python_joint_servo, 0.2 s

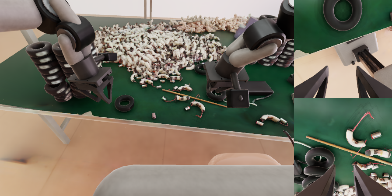R joints -82 70 -73 -123 -32 -42 -62, 401 -149 94, 23 0 -97, -2 100 -1, 26. L joints -88 66 -81 -108 125 72 19, 357 190 94, -9 -22 -97, -37 -90 23, 40. Torso joints 429. Base. Camera 61 59 407, 69 0 -72, 0 -100 0
right.servo_j([-1.439, 1.230, -1.282, -2.144, -0.564, -0.733, -1.078])
right.gripper.move(0.026)
left.servo_j([-1.533, 1.149, -1.405, -1.879, 2.175, 1.262, 0.324])
left.gripper.move(0.040)
torso.move(0.429)
base.move(0.000, 0.000, 0.000)

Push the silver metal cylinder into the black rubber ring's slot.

left.gripper.move(0.039)
base.move(0.010, 0.001, 0.000)
